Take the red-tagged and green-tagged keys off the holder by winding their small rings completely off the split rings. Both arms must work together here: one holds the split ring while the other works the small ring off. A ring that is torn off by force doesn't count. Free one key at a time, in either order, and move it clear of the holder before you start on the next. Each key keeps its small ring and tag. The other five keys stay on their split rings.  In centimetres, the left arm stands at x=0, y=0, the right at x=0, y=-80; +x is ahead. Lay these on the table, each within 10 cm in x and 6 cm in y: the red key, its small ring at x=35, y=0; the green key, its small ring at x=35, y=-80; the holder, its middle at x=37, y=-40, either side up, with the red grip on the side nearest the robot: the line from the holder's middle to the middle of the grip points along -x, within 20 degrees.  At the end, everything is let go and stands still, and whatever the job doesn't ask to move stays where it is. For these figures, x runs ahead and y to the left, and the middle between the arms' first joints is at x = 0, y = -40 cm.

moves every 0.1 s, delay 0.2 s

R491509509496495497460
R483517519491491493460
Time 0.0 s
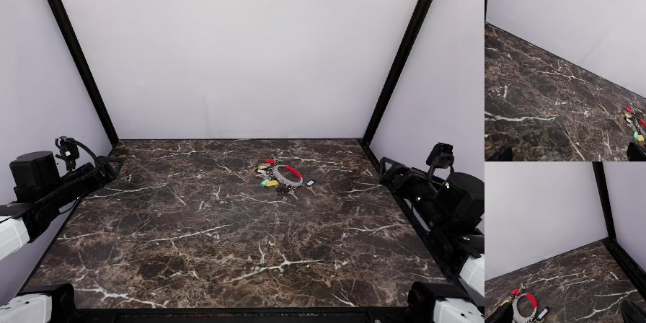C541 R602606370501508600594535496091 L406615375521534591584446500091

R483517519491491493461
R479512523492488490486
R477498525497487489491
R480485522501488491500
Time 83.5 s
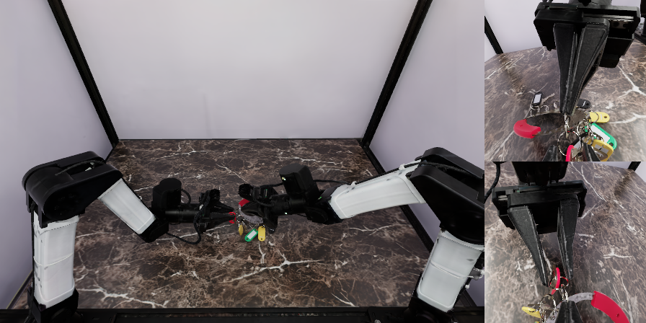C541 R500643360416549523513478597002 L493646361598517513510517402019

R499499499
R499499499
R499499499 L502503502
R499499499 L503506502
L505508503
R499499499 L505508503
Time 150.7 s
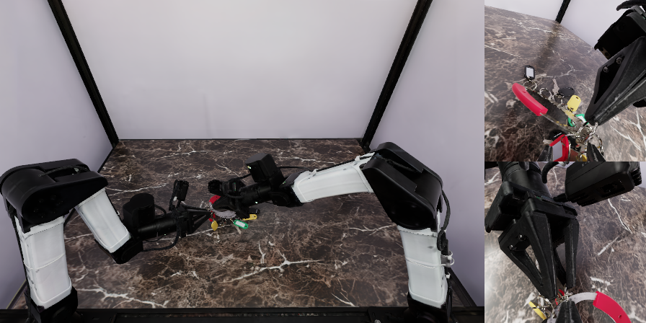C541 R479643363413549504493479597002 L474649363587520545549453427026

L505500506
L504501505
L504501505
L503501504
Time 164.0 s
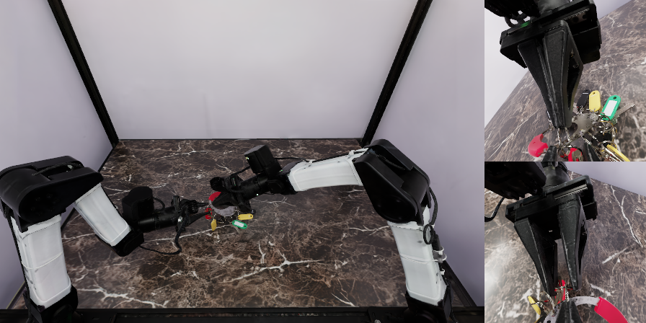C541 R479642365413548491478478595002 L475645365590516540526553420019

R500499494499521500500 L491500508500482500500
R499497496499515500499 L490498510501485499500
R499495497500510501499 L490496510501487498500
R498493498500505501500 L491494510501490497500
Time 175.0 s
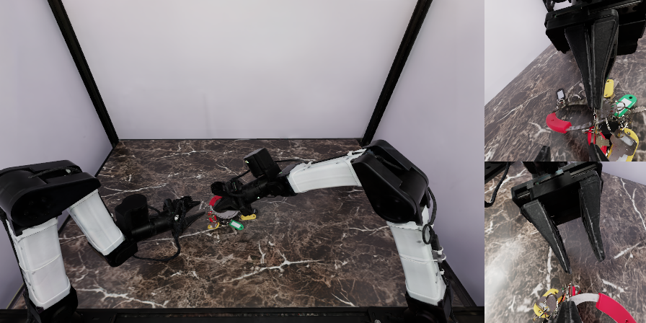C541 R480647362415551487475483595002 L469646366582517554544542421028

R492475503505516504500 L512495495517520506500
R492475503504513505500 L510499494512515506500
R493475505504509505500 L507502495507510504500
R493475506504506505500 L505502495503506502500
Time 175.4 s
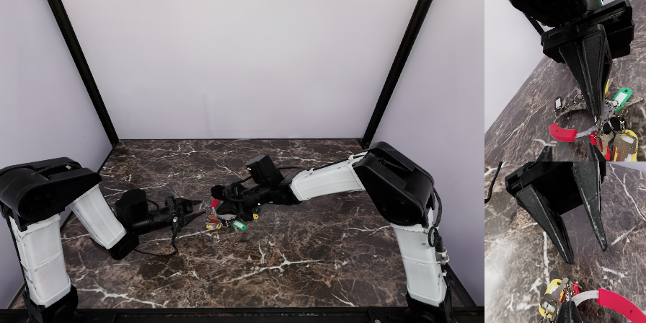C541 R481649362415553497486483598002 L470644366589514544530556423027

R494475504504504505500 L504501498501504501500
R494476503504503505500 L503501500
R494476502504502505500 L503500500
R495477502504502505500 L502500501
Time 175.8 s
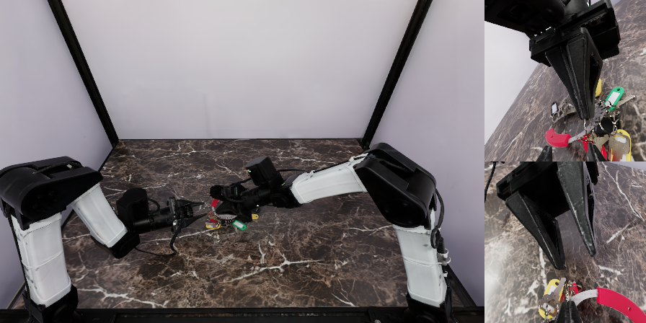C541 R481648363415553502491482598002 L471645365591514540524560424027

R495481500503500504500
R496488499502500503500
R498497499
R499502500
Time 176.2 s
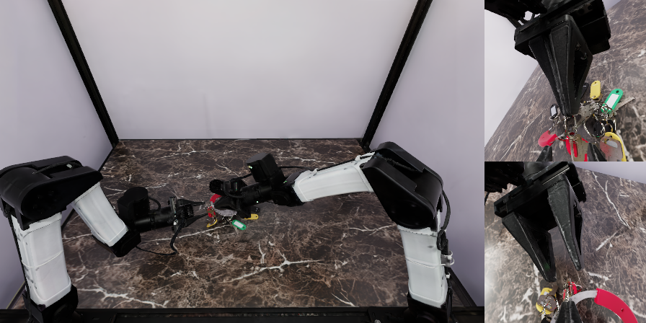C541 R480643364413550505494479598002 L472645365591514538522561424027

R500503500
R500504500
R500504500
R500503500
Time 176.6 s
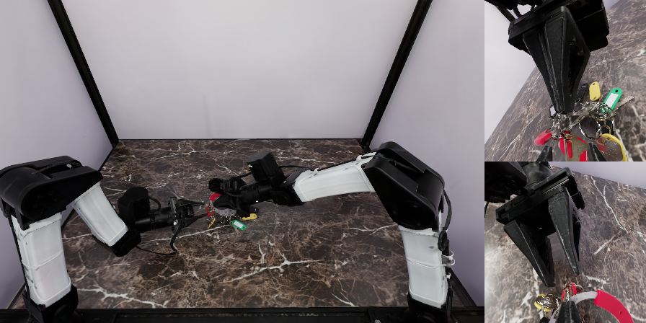C541 R479642364413549506494478597002 L472645365591515538522560423027

R500504499
R500503500
R500503500
R500503500
R500503500 L501499502500503499500
R500503499 L503497504500507498500
R500503500 L504497505499511497500
R500503499 L505497503499513497500
R500503500 L506500498498511498500
R500503499 L508501496498508499500
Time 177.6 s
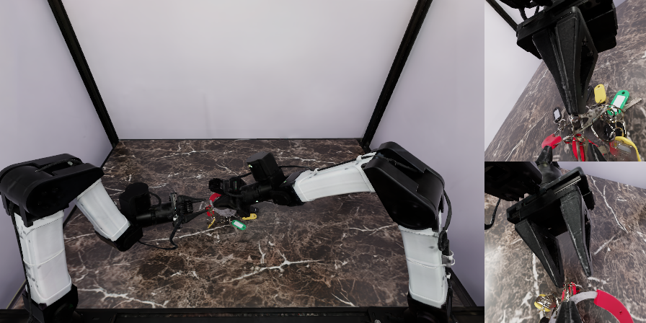C541 R479642364413549506494478597002 L472644368593512534520561423027

R500503499 L509501496499504499500
R500503499 L509501497
R500503499 L507500499
R500502499 L506498498
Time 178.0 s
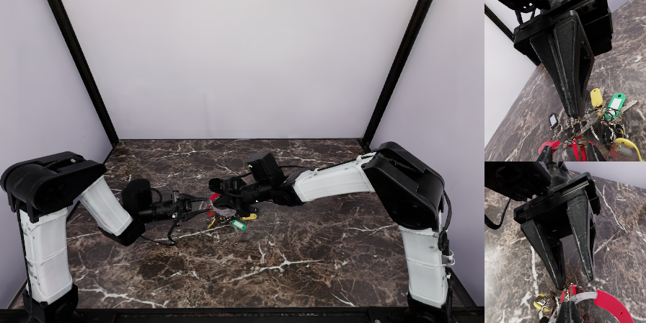C541 R479642364413549506495478597002 L473644368595512528516559421027

R500502499 L505497498
L505497498
L505497498
L504497499
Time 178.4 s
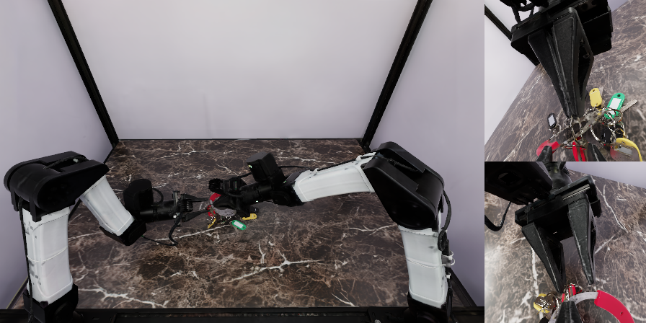C541 R479642364413549506494478597002 L474645368595512527515559421027

L502498500
L500498502
L499499501
L499499501
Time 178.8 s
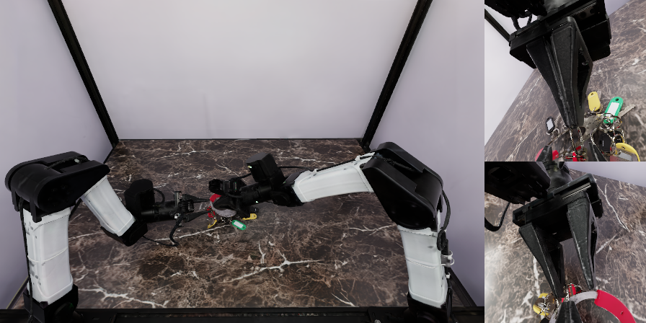C541 R479643364413549505494479598002 L475644367596511526515559421027

hold
hold
L500500500501500500495
L500501498500500500495
L500501498500500500495
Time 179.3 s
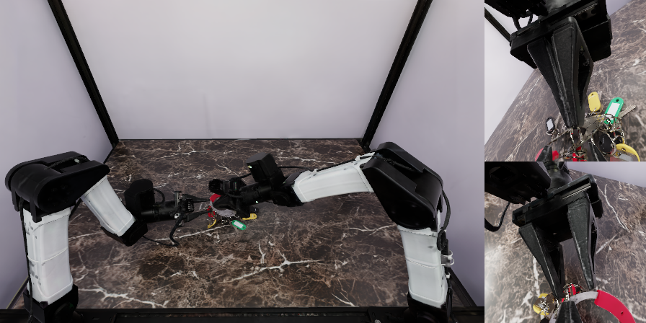C541 R479643364413549505494479598002 L475644367596511526515559420026

L500500499501500500495
L499500499500500500495
L499500500501500500495
L499500500501500500495
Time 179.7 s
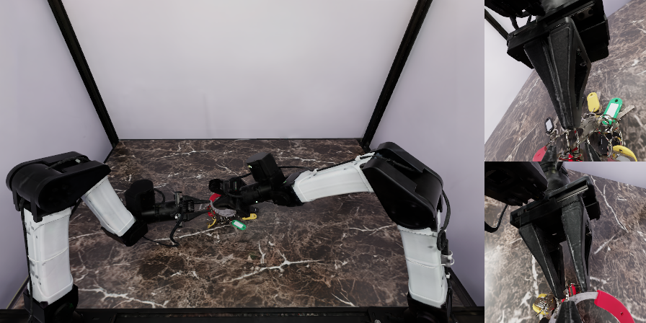C541 R479642364413549506494478597002 L475644367596511526515559420020

L499500499501500500495
R500500499498499499500 L499500499493501501509
R501500499496499499500 L499500499485502502500
R500500499495499499500 L499501498478503502500
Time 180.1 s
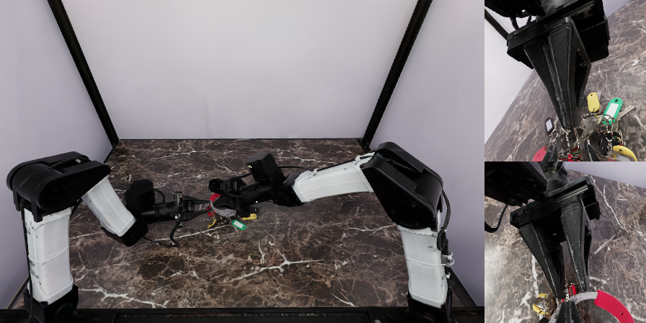C541 R479642364413549506494478597002 L475644367596511526515559420019

R500499500494500499500 L499500498473504503500
R498498500494500500500 L499499499471504503500
R497496501493500501500 L498498499469505503500
R497495501493499501500 L498497499469504502500
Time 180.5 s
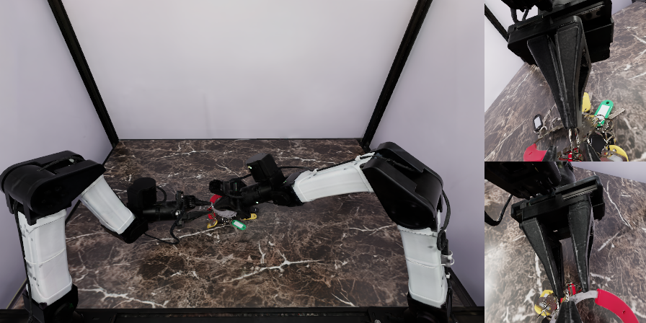C541 R480644363414550504494481598002 L476646366596517522512545412019

R497495500493499501500 L497497498468504502500
R496496499492498501500 L497498496468504502500
R495496498492498501500 L497498495467504503500
R495495499492498502500 L496497495467503503500
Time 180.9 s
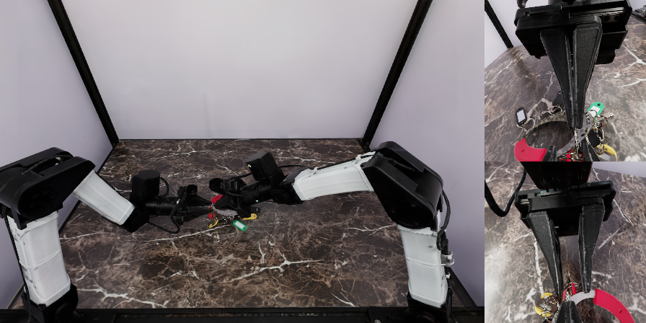C541 R480644364414552504495485599002 L476646367596523513509518402019

R495494498492497502500 L496496495467503503500
R495494498492497502500 L496495494468502502500
R495493498492497502500 L496494494468502502500
R495493498492497503500 L495494494467502502500
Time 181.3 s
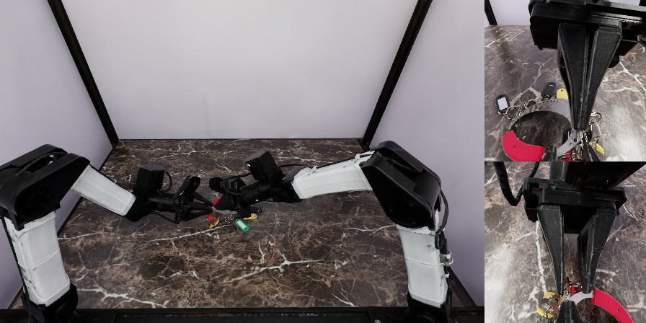C541 R480644364415553501495490599002 L476647366596528505507492401019

R495493499492498503500 L495493494467502501500
R495493498492498503500 L495493493466502501500
R495495498492497502500 L495495493466501501500
R496496498492497501500 L496496492465501501500
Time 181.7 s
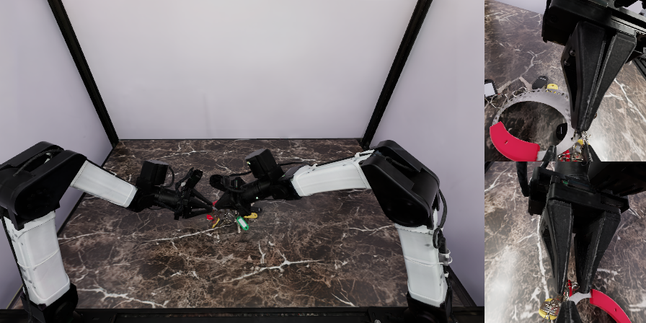C541 R480643364415552499496495600002 L476646366595530499508471405019

R496497498492497501500 L496497492465501501500
R496497497492498501500 L496498492464501501500
R497497498492498501500 L496497492464501500500
R496497498493498501500 L495497493472501500500
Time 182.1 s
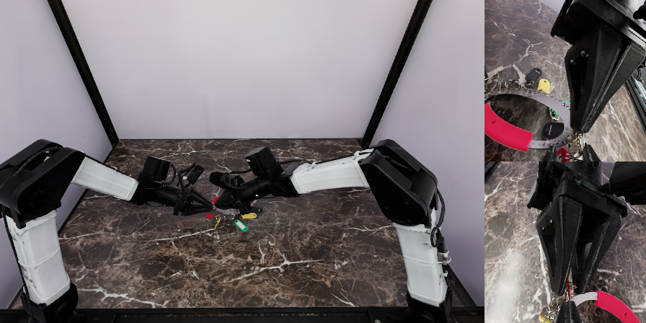C541 R480643365415552497496500600002 L476646366595531492510448415019

R496496498494498501500 L495496494480501499500
R496496497496497502500 L495495495487501499500
R497496498497498502500 L496495496490501498500
R497495499497498502500 L496495497492502498500
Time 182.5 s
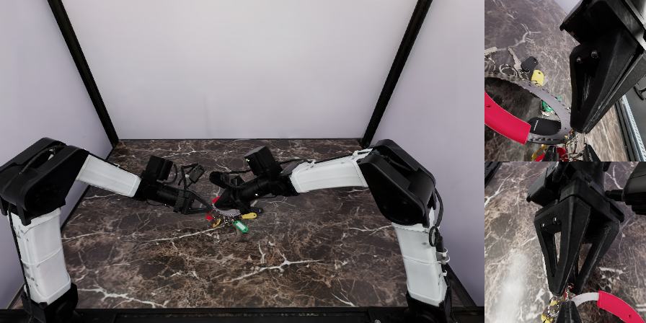C541 R480643365415553495496504600002 L476646365594530487512432428019

R497496499497498502500 L496495497493502498500
R497496499 L496496498495502498500
R498498498 L498497498497501499500
L499499497
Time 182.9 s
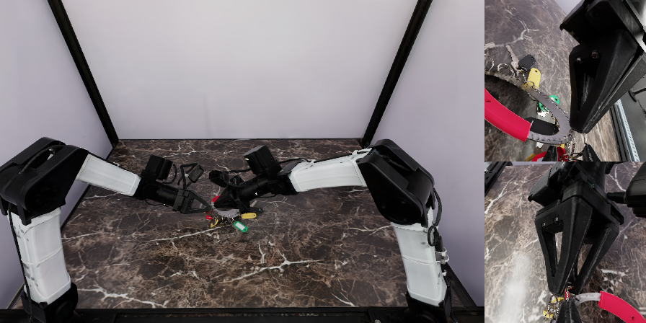C541 R479643364415551493495506600002 L476646364595529485511428432019

hold
hold
hold
hold
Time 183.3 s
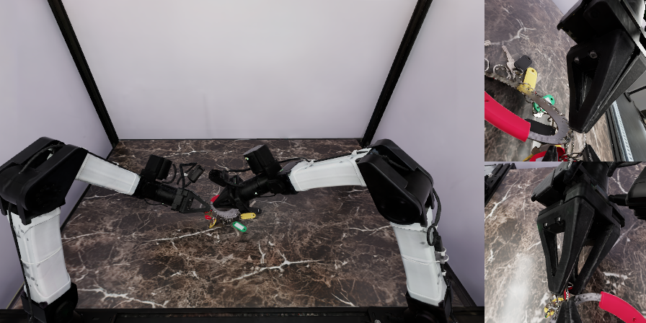C541 R479642364414550491494507600002 L475645364595527483509426433019

hold
L500501500500500500514
L500501500500500500508
hold
R500501502
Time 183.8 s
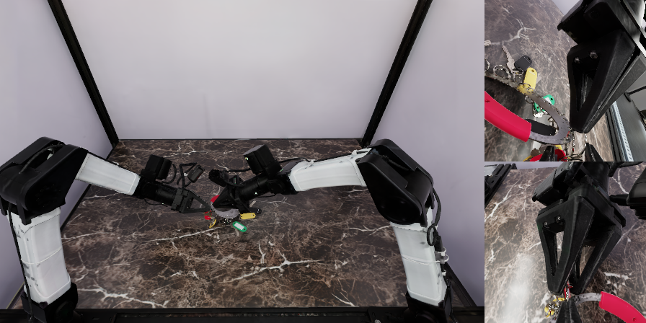C541 R479642364414550490493507599002 L475645364595527483510426433027

R500501502
R500501503
R500501502
R500501502
R500501502
R500501502
R500501502
R500500502
hold
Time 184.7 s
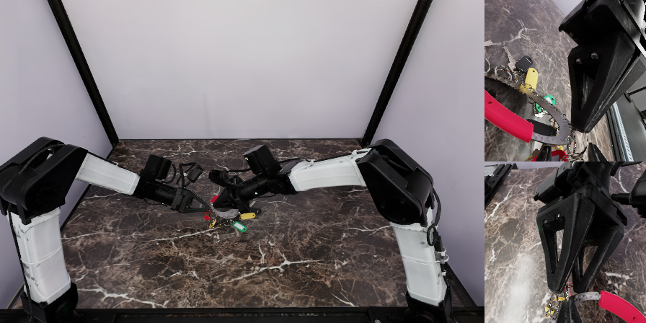C541 R479642364414550490493508599002 L475645364595527484510426433028

hold
L495499501
L492498501
L490497501
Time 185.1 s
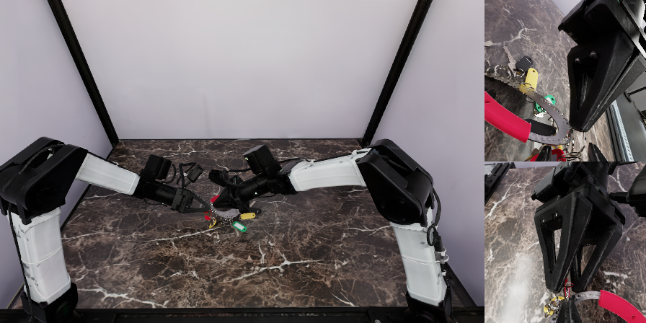C541 R479642364414551491494507600002 L475645364595527484510426433028

L490496501
L493495501509500499500
L496494499517501498500
L498494498525501498500
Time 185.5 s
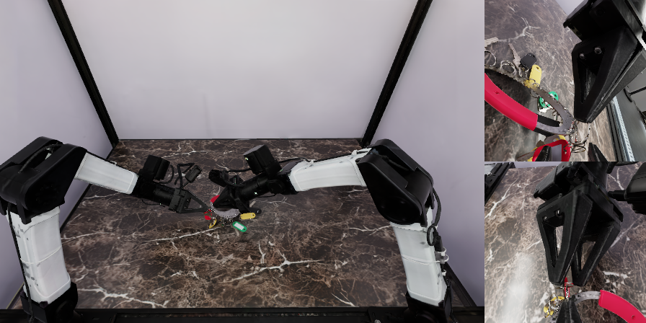C541 R479642364414551491494507600002 L473646364595528484511426434028

L498494498530500498500
L499492501535499499500
L499491504537498498500
L500491505538498499500
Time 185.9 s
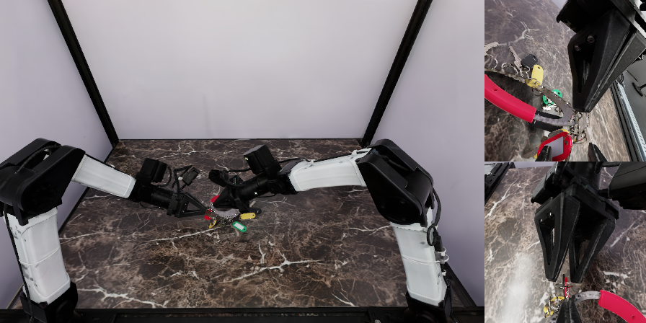C541 R479642364414551491494507600002 L472647363595529488509436423028

L501492504538498499500
L503491504538498499500
L503490504538498499500
L502490505538498498500
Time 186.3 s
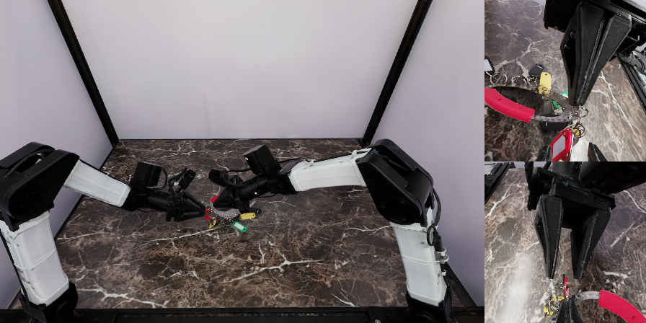C541 R479642364414551491494507600002 L471648363595530497510460409028

L502489505539498498500
L502488505539498498500
L502487505539498498500
L502487505539497498500
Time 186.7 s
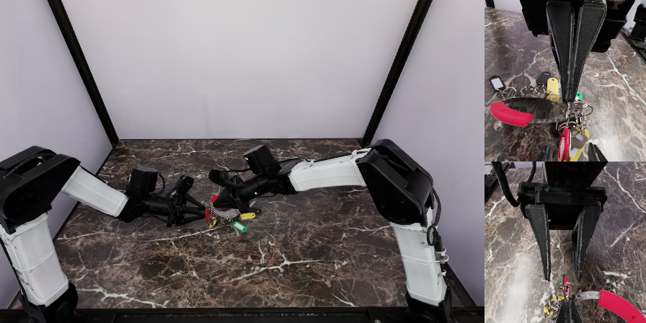C541 R479642364414551491494507600002 L471648363595529506510487401028

L501488506539497498500
L501489505538497499500
L502491505538497499500
L501495504536496499500
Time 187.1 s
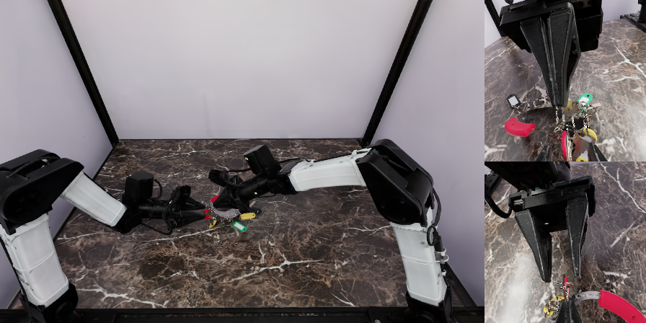C541 R479642364414551491494507600002 L472647363596524514510518402028

L501497503536496499500
L500495504527496499500
L500492505520497499500
L500490505513497499500
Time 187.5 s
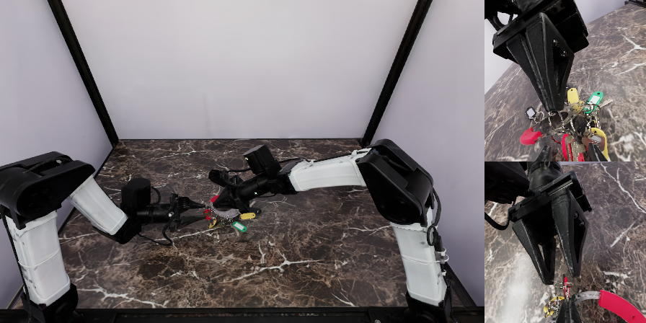C541 R479642364414551491494507600002 L472647363596519521511545411028

L500493503508497500500
L500497503505497500500
L499498502504497501500
L500498501503498500500
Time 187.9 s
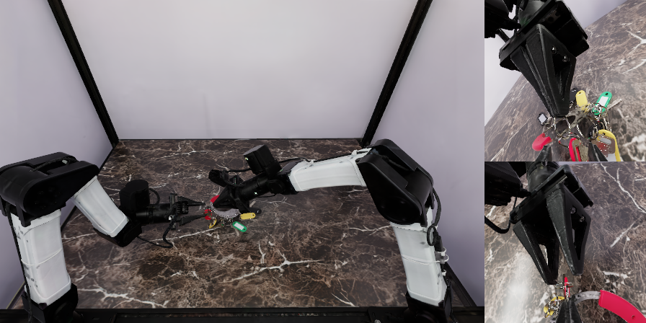C541 R479642364414551491494507600002 L472645364596515523512555417028

hold
hold
hold
hold
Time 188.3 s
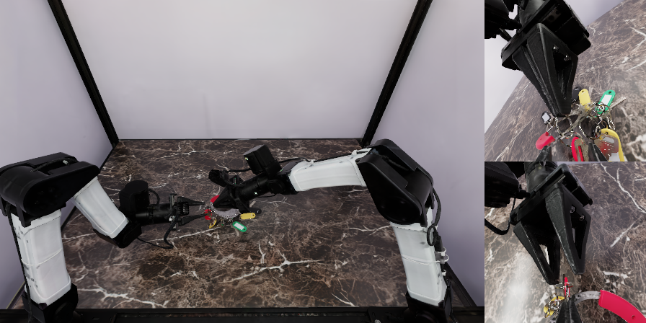C541 R479642364414551491494507600002 L472645364596515526513557419028

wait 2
L501500499497503499500
L502500499494507498500
L503501499491510497500
L504501499489512496500
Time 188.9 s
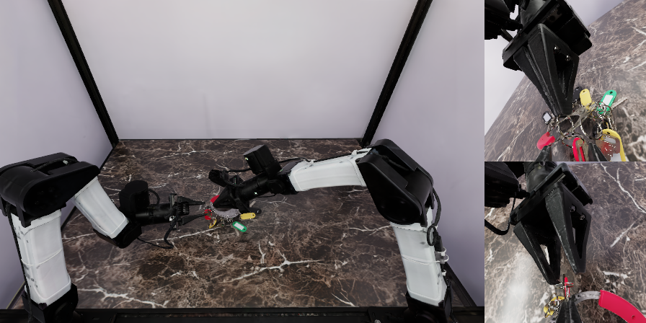C541 R479642364414551491494507600002 L472645364596514526513557419028

L505504500489510497500
L504507500490507499500
L505506500491505499500
L506505501493503500500
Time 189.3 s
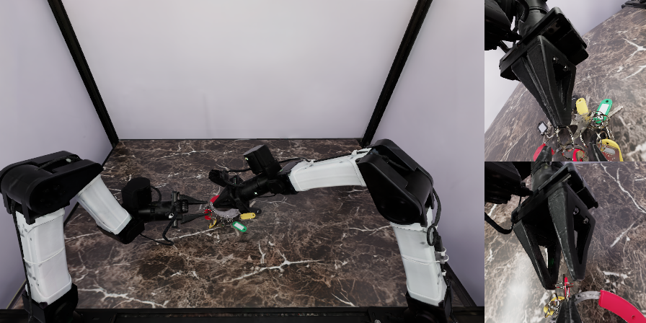C541 R479642364414551491494507600002 L474644364598512517508555417028

L504505501493502500500
L503505501494502500500
L503505501494502500500
L503505501495502500500
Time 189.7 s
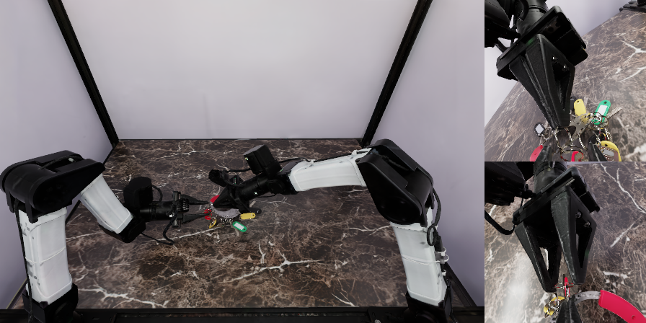C541 R479642364414551491494507600002 L474644364598512516508553415028

L503504501495502500500
L503503501495502500500
L502503501496502500500
L501503499496502500500
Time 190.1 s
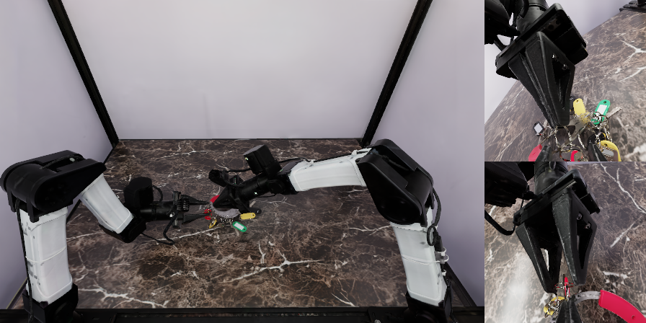C541 R479642364414551491494507600002 L475644364598512516508552415028

L500504498497501500500
L500502499
hold
hold
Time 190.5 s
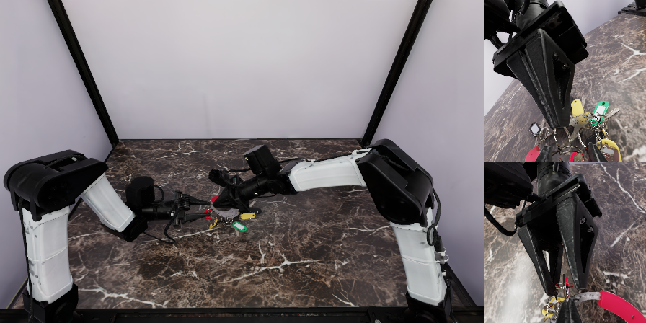C541 R479642364414551491494507600002 L475645365598512514507549413028

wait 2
L500499500501500500495
L500499500501500500495
L500499500501500500495
L500499500501500500495
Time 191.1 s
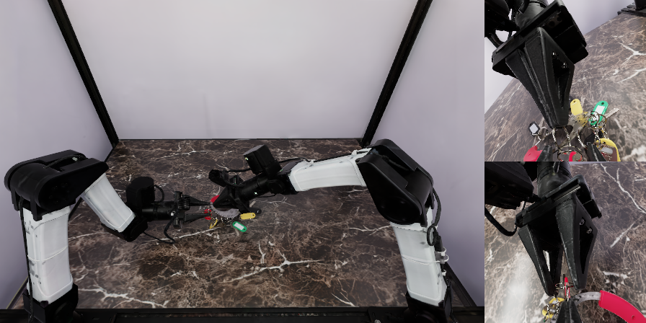C541 R479642364414551491494507600002 L475645364598512514507548413025

L500499500501500500495
L500499500501500500495
L500499500501500500495
L500500500501500500495
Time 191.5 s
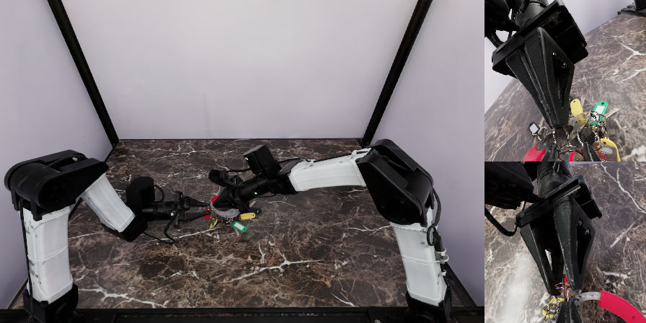C541 R479642364414551491494507600002 L475645364598512514507548413020

L500499500501500500509
hold
hold
hold
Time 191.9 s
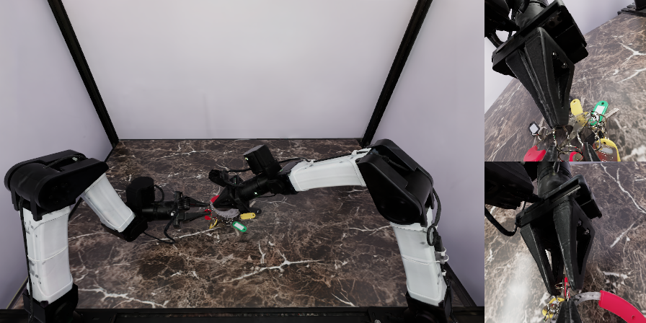C541 R479642364414551491494507600002 L475645364598512514507548413019

hold
L500500500493500499500
L500500500485499498500
L500500500477499497500
L500500500472498496500
L500500501470498495500
L500500502469498495500
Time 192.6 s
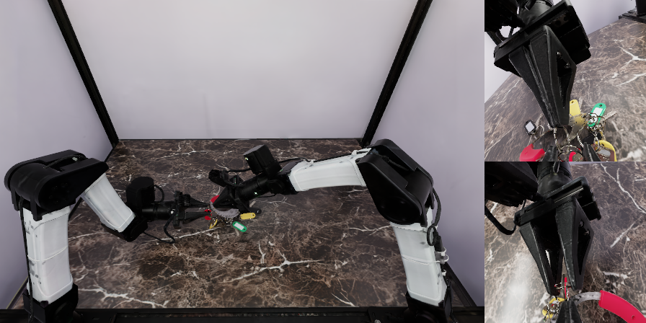C541 R479642364414551491494507600002 L475645364598512514508539408020

L500500502468498495500
L499500502469499495500
L499499503469498495500
L499499503469498495500
